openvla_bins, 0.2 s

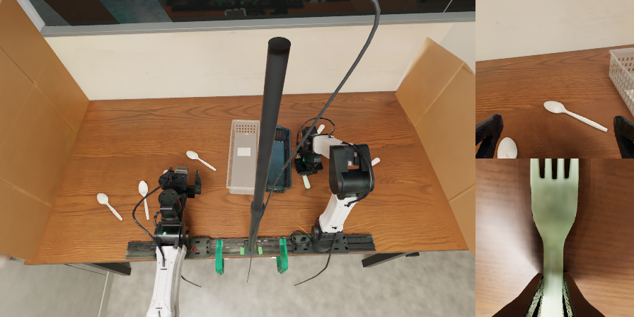R 284 66 1088, 1 51 86, 99 -15 7, 16. L -196 48 925, 3 -76 65, 100 8 5, 92. Camera 985, -1 -51 -86

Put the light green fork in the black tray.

128 127 128 129 128 128 0 130 124 140 101 103 155 255
